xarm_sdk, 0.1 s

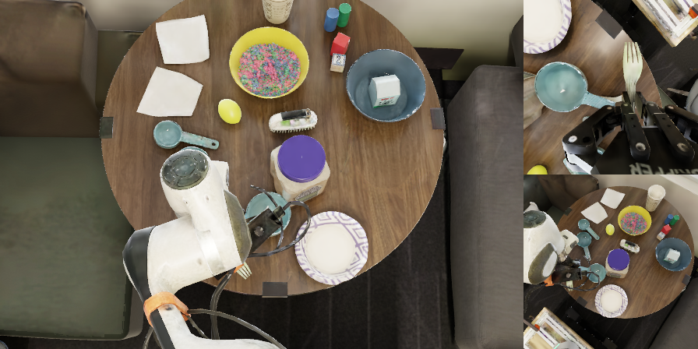R 355 204 106, -11 -9 -99, -70 72 1, 15. Camera 147 117 1219, 30 1 -95, 4 -100 0
arm.set_servo_cartesian([355.5, 203.8, 105.7, 179.4, -8.2, -135.8])
arm.set_gripper_position(149)

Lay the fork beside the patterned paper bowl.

arm.set_servo_cartesian([343.0, 184.7, 90.0, 180.5, -8.1, -121.3])
arm.set_gripper_position(0)
